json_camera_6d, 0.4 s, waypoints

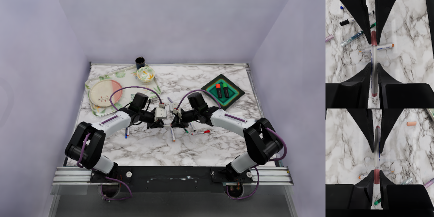R 53 85 950, -85 28 44, -2 -86 51, 11. L -2 85 951, 86 26 44, 0 86 -50, 13. Camera 966, 1 -50 -87
{"right": {"position": [0.053, 0.085, 0.950], "rotation": [-0.519, -0.426, -0.741, -0.017, -0.861, 0.508], "gripper": 0.011}, "left": {"position": [-0.002, 0.085, 0.951], "rotation": [0.516, -0.429, -0.742, -0.005, 0.864, -0.503], "gripper": 0.013}}

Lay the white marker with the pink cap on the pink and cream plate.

{"right": {"position": [0.041, 0.086, 0.946], "rotation": [-0.472, -0.405, -0.783, -0.059, -0.872, 0.486], "gripper": 0.000}, "left": {"position": [0.008, 0.085, 0.946], "rotation": [0.484, -0.407, -0.774, -0.048, 0.871, -0.488], "gripper": 0.000}}
